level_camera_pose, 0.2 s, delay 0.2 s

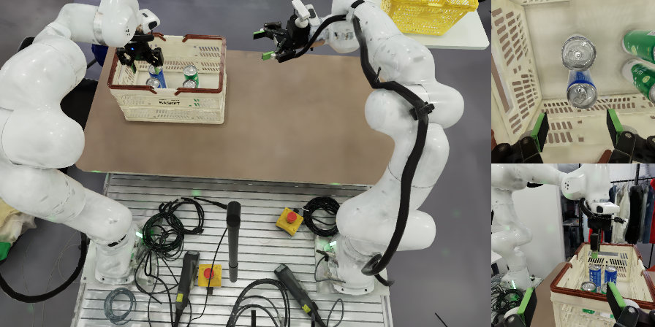R 56 820 808, -95 0 -31, -31 0 95, 87. L -324 932 797, 1 100 -1, 100 -1 -3, 74. Camera 1130, 2 90 43, 100 -2 0
R514705452405500469469500595087 L419733449501600499600499497074

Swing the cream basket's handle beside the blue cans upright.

L406722452504600499600496497074
